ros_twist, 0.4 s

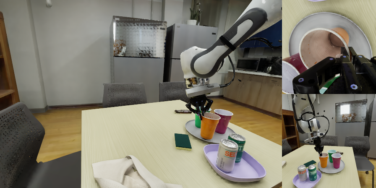R 561 -103 116, -17 -25 -95, 48 83 -30, 8. Camera 94 444 403, 88 -39 -26, -40 -92 3

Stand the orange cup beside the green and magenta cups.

twist: {linear: {x: -0.001, y: 0.000, z: 0.000}, angular: {x: 0.00, y: 0.00, z: 0.00}}
gripper: {position: 0.008}
